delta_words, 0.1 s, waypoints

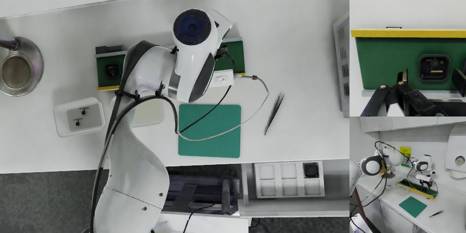R -55 846 163, 0 100 2, -100 1 -8, 68. Camera 917, -17 99 -1, 99 17 0

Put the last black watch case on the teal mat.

R right 50 up 27 near 76 tipnear 1 close 1
